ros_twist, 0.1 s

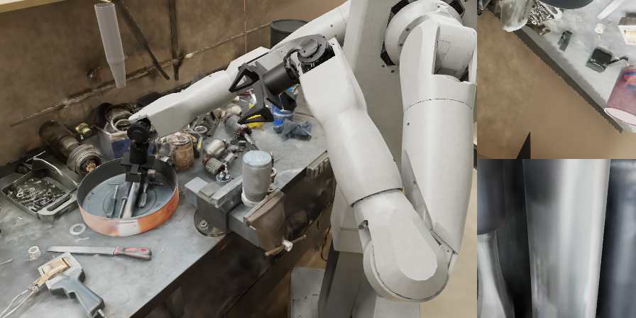R 767 43 35, 19 2 -98, 97 14 19, 24. L 404 210 431, 79 -3 -61, -30 84 -44, 89. Camera 322 976 833, 9 -80 -59, -99 -11 0

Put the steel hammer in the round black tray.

right_twist: {linear: {x: 0.005, y: 0.004, z: -0.004}, angular: {x: 0.00, y: 0.00, z: 0.00}}
right_gripper: {position: 0.000}
left_twist: {linear: {x: 0.000, y: 0.000, z: 0.000}, angular: {x: 0.00, y: 0.00, z: 0.00}}
left_gripper: {position: 0.089}
